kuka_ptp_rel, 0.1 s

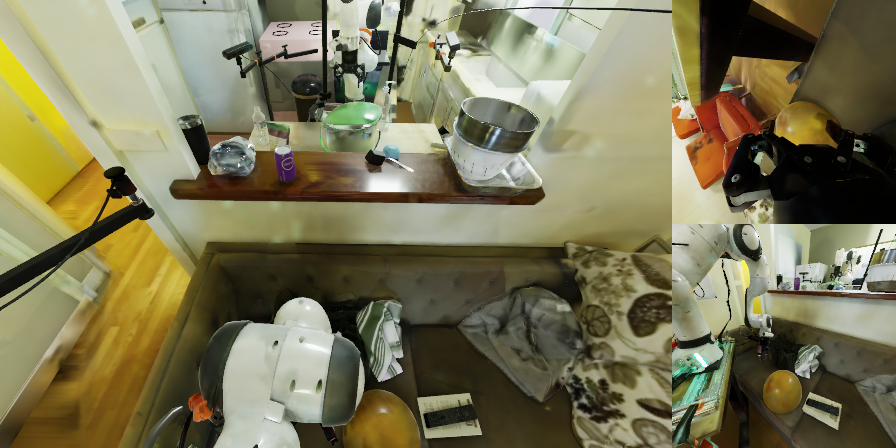R joints 22 46 1 -135 -44 139 101, 271 46 -87, -30 -60 -75, 43 62 -66, 84. Camera 225 -2 967, 56 35 -75, 53 -85 0

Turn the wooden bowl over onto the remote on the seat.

END
